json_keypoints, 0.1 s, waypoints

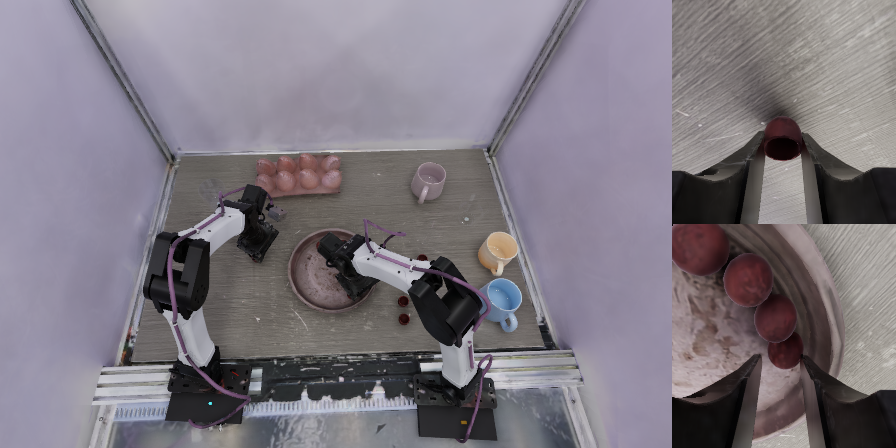R 249 -46 32, 17 -20 -97, -79 -62 -1, 34. L 343 240 30, 15 -8 -98, -50 -87 0, 29. Camera -105 -13 1002, 50 2 -86, 5 -100 0
{"right": {"points": [228.6, -22.2, 148.0, 270.0, -29.4, 32.4, 227.9, -62.4, 31.8]}, "left": {"points": [325.0, 250.4, 148.2, 331.2, 219.0, 29.9, 355.7, 261.9, 30.1]}}

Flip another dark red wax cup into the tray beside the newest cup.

{"right": {"points": [226.1, -31.2, 186.1, 269.2, -30.4, 71.0, 228.5, -64.6, 67.8]}, "left": {"points": [320.3, 245.7, 179.7, 328.6, 215.9, 61.8, 349.8, 253.2, 61.7]}}
